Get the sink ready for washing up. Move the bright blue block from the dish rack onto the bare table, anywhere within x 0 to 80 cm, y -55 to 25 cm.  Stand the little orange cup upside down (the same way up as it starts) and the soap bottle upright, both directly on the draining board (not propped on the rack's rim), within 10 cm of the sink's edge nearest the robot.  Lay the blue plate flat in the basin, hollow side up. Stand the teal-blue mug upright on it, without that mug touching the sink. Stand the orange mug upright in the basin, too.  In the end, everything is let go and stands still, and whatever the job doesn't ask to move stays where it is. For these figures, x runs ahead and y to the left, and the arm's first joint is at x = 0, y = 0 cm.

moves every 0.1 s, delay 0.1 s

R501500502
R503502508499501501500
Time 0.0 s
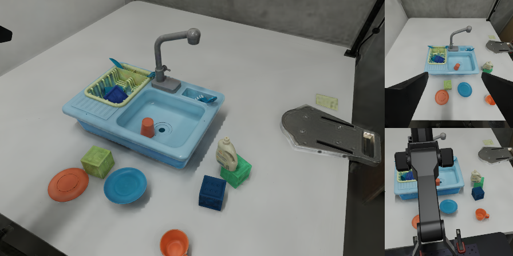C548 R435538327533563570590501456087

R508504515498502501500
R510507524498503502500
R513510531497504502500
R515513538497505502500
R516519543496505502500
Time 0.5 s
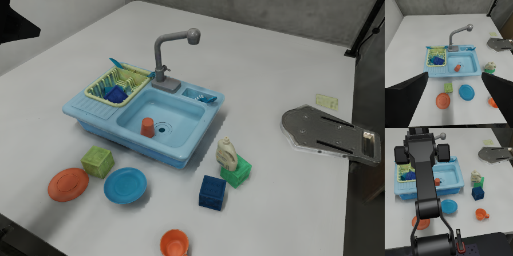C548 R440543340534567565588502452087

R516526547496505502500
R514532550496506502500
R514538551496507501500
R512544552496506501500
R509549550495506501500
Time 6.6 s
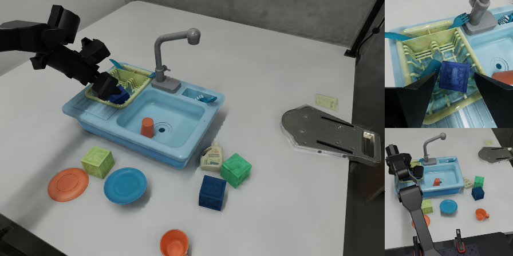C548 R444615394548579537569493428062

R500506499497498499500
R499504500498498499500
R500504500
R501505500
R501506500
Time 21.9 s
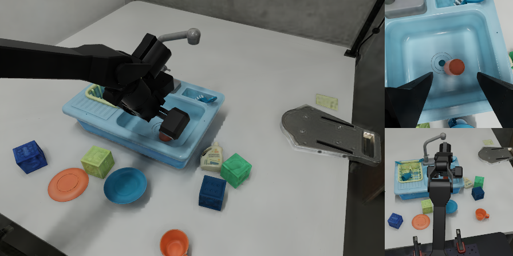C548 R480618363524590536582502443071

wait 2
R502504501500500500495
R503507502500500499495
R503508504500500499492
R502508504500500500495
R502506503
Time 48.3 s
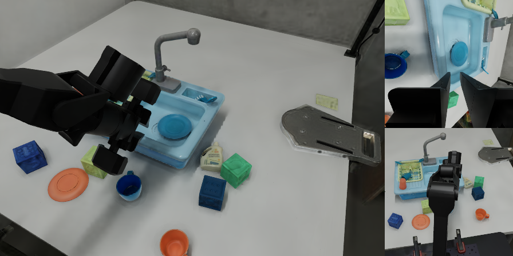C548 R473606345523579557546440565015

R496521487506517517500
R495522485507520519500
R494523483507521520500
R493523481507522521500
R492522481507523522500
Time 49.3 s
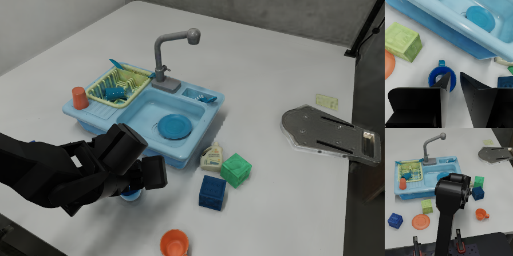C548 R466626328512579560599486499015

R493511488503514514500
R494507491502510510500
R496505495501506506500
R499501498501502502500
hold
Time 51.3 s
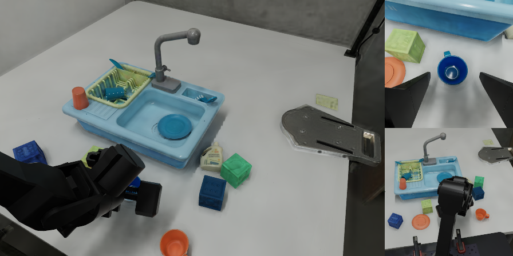C548 R463630325509579561599502483080

R501506504
R500506504
R500505504
R499504504
R500504504
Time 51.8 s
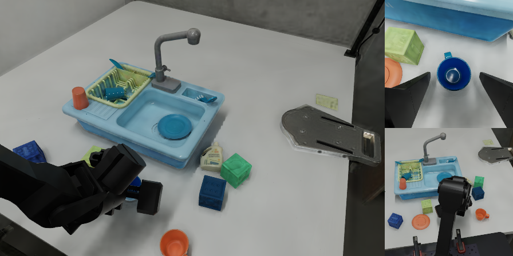C548 R463633327509579561599502483080

R500504503
R500504503
R500504503
R500504503
R500503503
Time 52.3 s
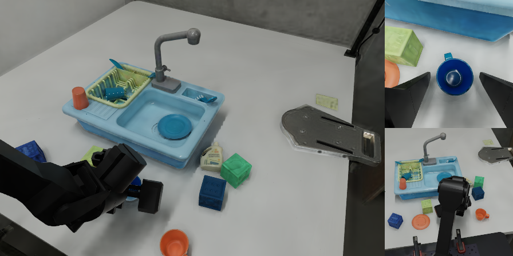C548 R463635329509579561599502483080

R501503503
R501503503
R501504503
R500503503
R500502501
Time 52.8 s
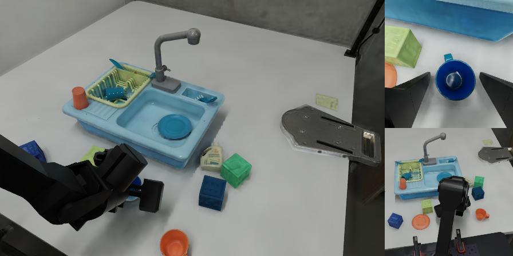C548 R463637330509579561599502483080

hold
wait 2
R499501500500499500495
R500500500500499500495
R500500500500500500490
R500500500500500500490
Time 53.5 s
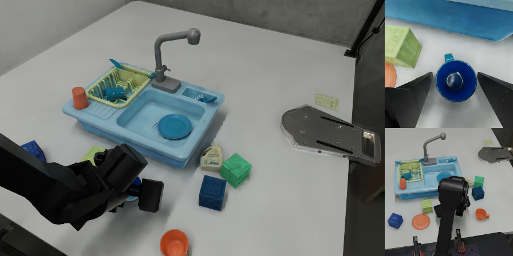C548 R463637330509579561599502484071

R500500501500500500490
R500500500500500500490
R500500500500500500490
R500500500500500500490
R500500500500500500495
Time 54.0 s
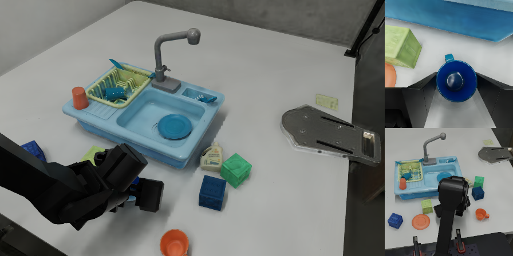C548 R463637330509579561599502484055

R500500500500500500495
R500477500500500500495
R500455500500500500505
R507448511
R512455521
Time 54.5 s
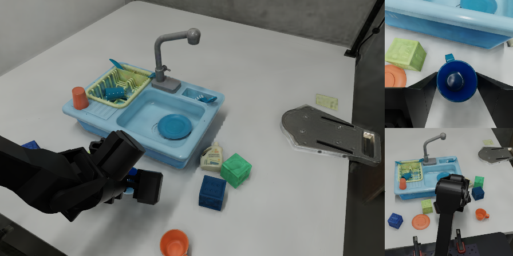C548 R464624331509579561599502484055

R515457526
R514457525
R514456525
R515457524
R509474515
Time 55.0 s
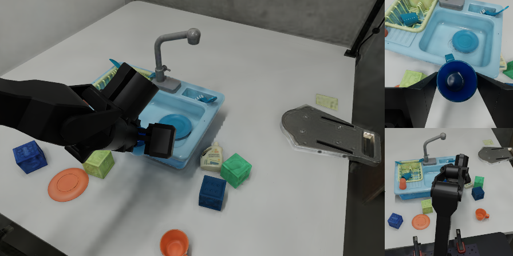C548 R470605343509579561599502484055

R502491505
hold
hold
hold
hold
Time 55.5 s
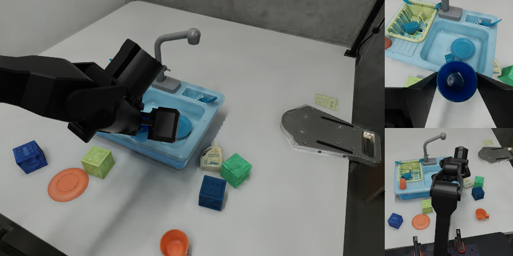C548 R472600346508579561599502484055

R503501503
R508504510500503500500
R515508520499508500500
R520512529498511500500
R524515535499514500500
R524518539499515500500
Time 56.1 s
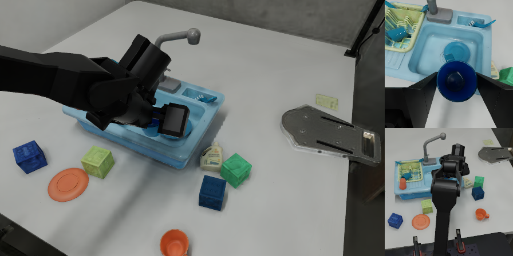C548 R479605356517580558596501470055

R523521540500516500500
R518522538501516500500
R514523533502515500500
R511520528502513500500
R507516522502510500500
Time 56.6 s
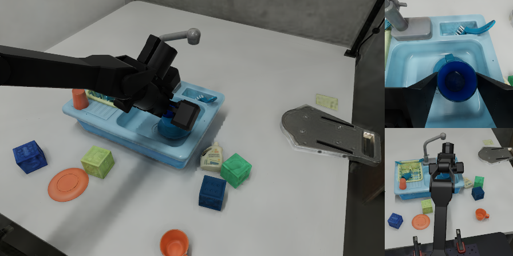C548 R488617374531579552585502447055

R504509513501506500500
R502503505
hold
hold
hold
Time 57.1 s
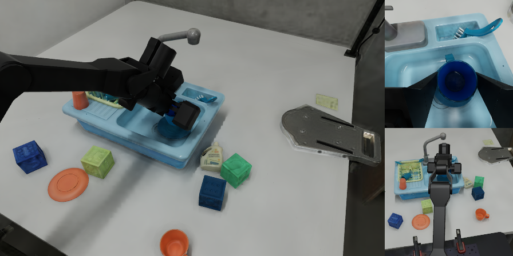C548 R489620377534579551581502442055

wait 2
R499502500
R499504500
R500505500
R500505500
R500505500
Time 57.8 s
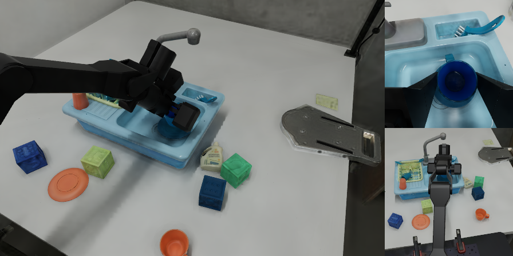C548 R489621377534579551581502442055

R501505499
R500506499
R500505499
R500505499
R501505500
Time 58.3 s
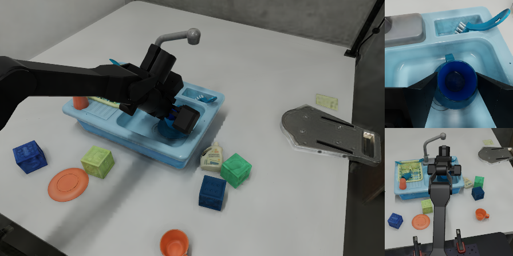C548 R489623377534579551582502442055

R500506500
R500504500
R500503500
R501504499
R500505500
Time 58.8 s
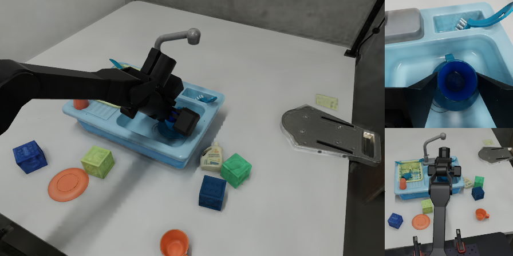C548 R489626377534579551582502442055

R500506499
R500505499
R500504499
R500500500
hold
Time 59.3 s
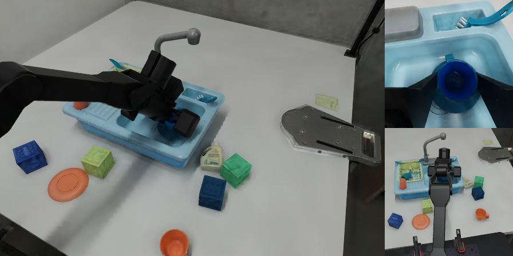C548 R489626377535578551582502442055

hold
hold
hold
R500501499501500500526
R500501500500500500525
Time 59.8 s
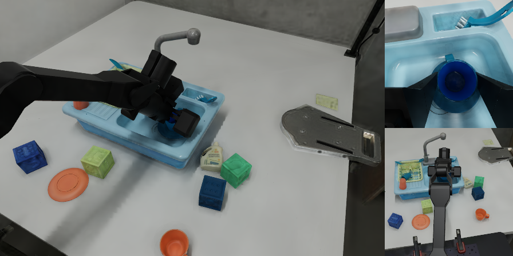C548 R489626377535579551581502442064

R500501499500500500516
R501497501
hold
hold
hold
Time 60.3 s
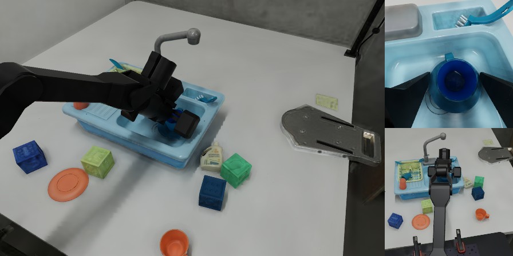C548 R489627377534579551582502442080

R495479494
R491458488
R494456475
R499465465
R502473459
R503472460
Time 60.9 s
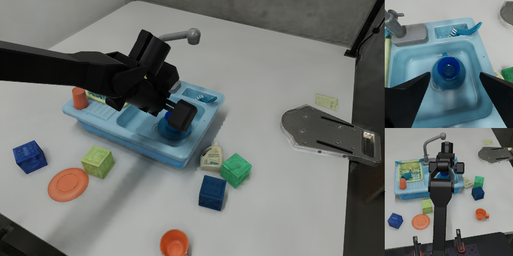C548 R487609364534579551581502442080

R502469461
R501471461
R501482476
R500495492
hold
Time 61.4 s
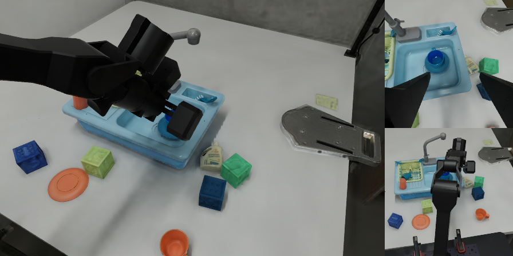C548 R488597351535578552582502442080

hold
hold
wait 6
R500501498499502501500
R503507491498507503500
R506515482498513506500
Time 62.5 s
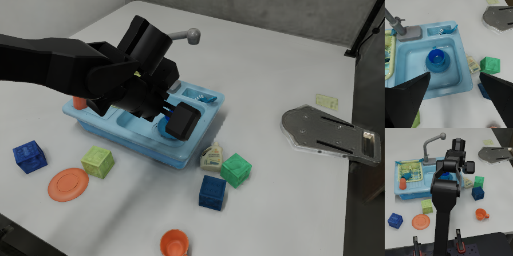C548 R488598350535579550580503440080

R507523474498519509500
R508528465497525511500
R507531459497529511500
R506533454497533511500
R504534450497535511500
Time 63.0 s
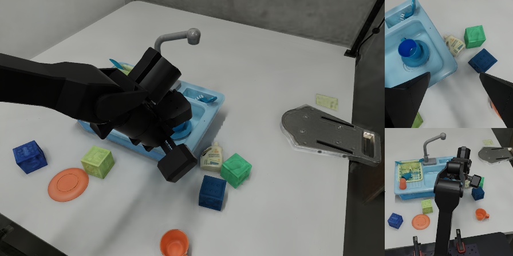C548 R491612332538588529545510411080

R502533448496536509500
R499530448496535508500
R497526450496534506500
R495523454496531504500
R494520459496527502500
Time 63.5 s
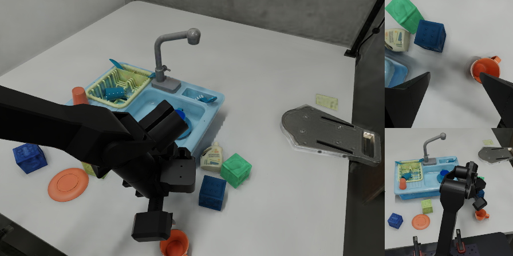C548 R490625307536593500485505401080

R495515466496523501500
R495510475497517501500
R497506484498510500500
R499503494500504500500
R500501498
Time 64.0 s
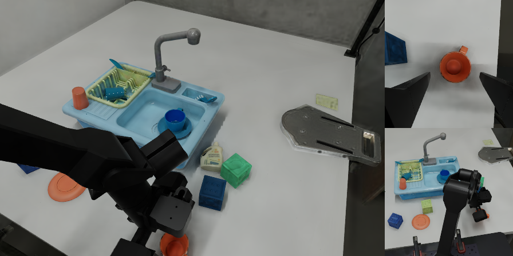C548 R488630296533593487462500408080

hold
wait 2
R502503500
R503506498
R504508499
R503508499
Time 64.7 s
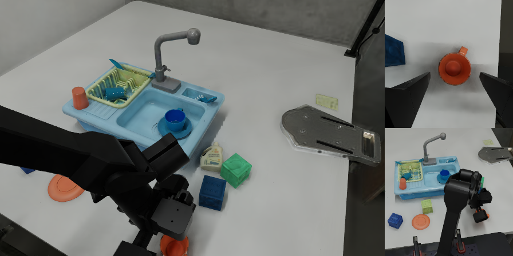C548 R489632296533593487461501408080

R503506500
R503505499
R503504500
R503504500
R502504499
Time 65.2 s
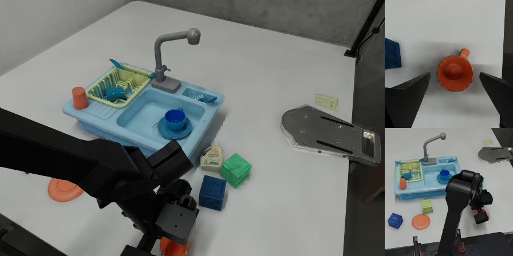C548 R491635295533593487461501408080

R502504500
R502504499
R503504500
R503504499
R502504500
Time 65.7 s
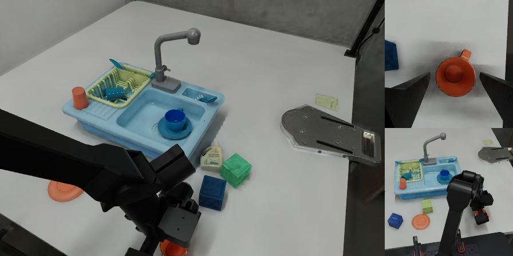C548 R491637295533593487461501408080

R502504500
R503504500
R502504499
R501502499
hold
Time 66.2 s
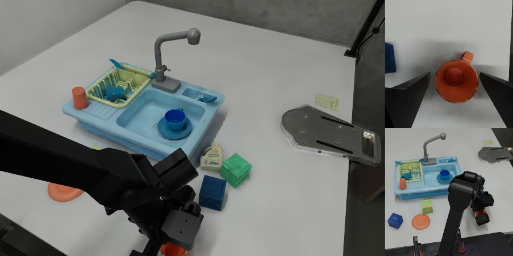C548 R493638294533593487461501408080

hold
hold
R500500500500500500495
R500500501500500500495
R501500500500500500490
R500500500500500500490
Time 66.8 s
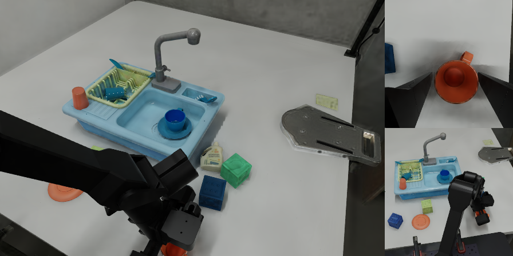C548 R492639294533593487461501408071

R501500500500500500490
R499501501500500500490
R500500500500500500490
R500500499500500500490
R500500500500500500495
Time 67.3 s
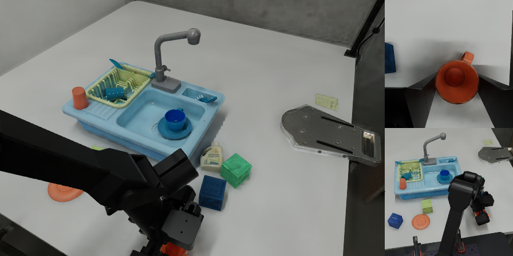C548 R493639294533593487461501408054

R500500500500500500490
R500500500500500500495
R500500500500500500495
R500477500500500500495
R500455500500500500505
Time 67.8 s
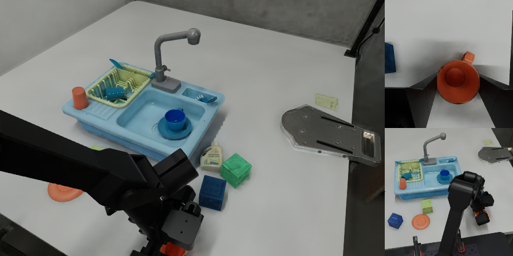C548 R493636294533593487461501408052

R490446505
R477452509
R471455512
R472454511
R484472507
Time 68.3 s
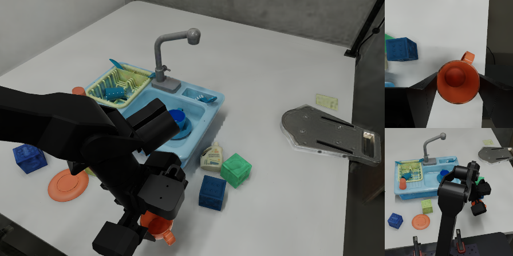C548 R483611299533593487462501408052

R495491502
hold
hold
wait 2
R500500502500499501500
R501500509500495501500
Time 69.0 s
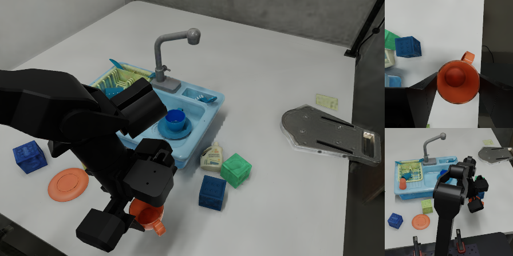C548 R482609299533593487461501408052

R503499520500489502500
R504499530500483502500
R504499538500479502500
R503500544500475503500
R501499550501471503500
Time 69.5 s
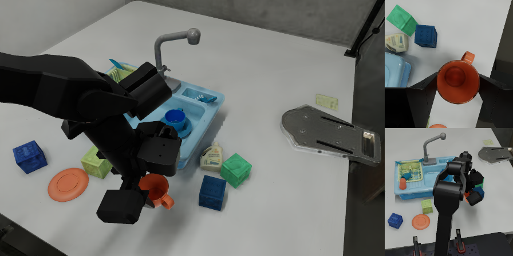C548 R483609314532595497490500400052

R498498554501467502500
R496499557501466501500
R492500557501465500500
R489499557502465499500
R486500555502465499500
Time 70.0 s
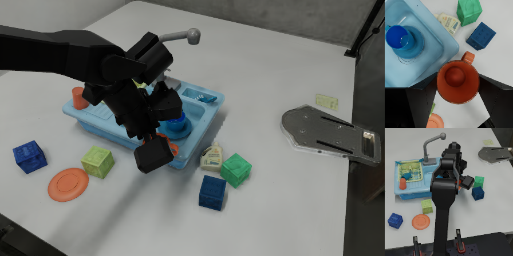C548 R480609342526595516548502412052

R484500553502466498500
R483500547502469497500
R482500542502472497500
R483499536502475497500
R486499529502479497500
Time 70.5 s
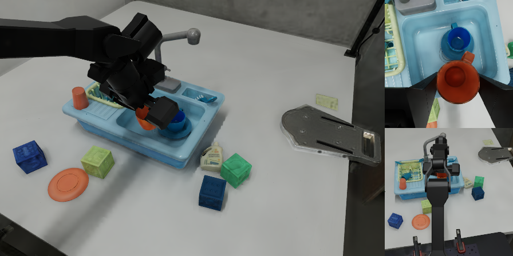C548 R472610365516594531585502448052

R489500521502485498500
R493500512501491499500
R498500505500497500500
hold
hold
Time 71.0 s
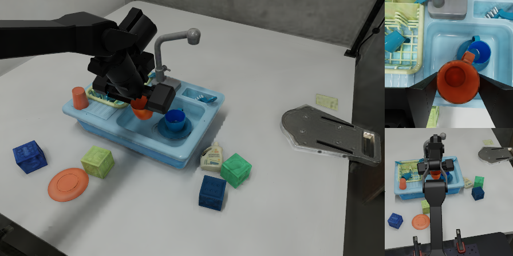C548 R469610370513593534592502461052

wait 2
R499501500
R500503500
R500505500
R500505500
R499506500
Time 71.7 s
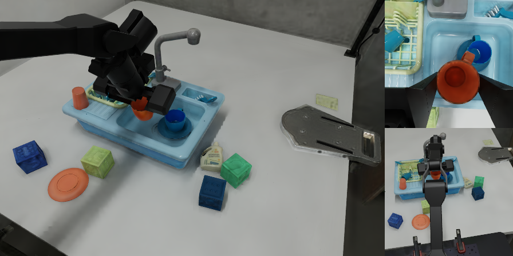C548 R469611370513593535592502461052

R500505500
R499505500
R500505500
R500505500
R500504500
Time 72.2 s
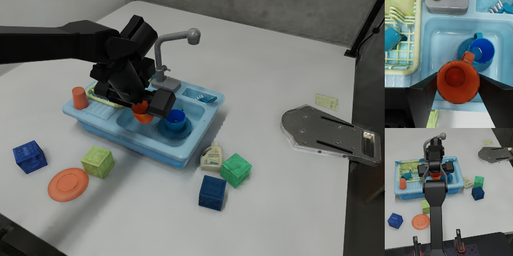C548 R469614370513593535592502461052

R499505500
R499505500
R500505501
R500505500
R499505500
